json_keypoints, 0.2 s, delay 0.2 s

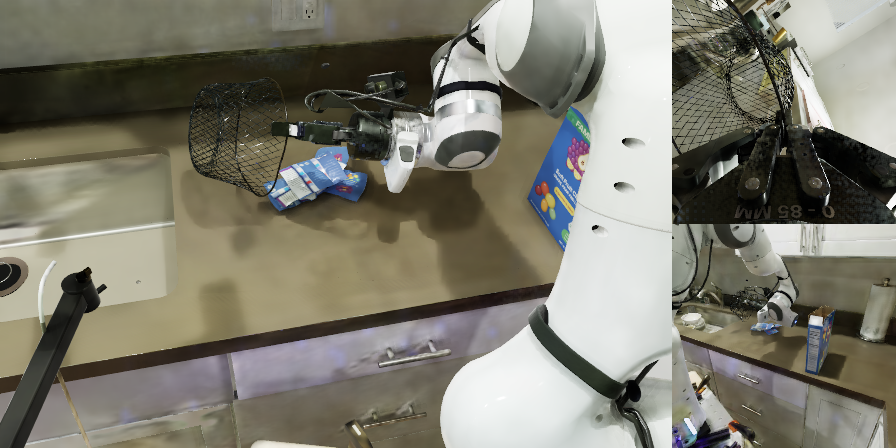R 481 344 199, -21 97 15, -79 -26 55, 3. Camera -235 218 734, 70 3 -71, 9 -100 5
{"arm": {"points": [505.4, 228.2, 180.8, 489.9, 347.2, 192.8, 471.3, 341.1, 205.8]}}

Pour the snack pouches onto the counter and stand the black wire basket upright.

{"arm": {"points": [495.7, 246.7, 178.1, 482.3, 364.6, 198.3, 466.1, 359.1, 209.6]}}
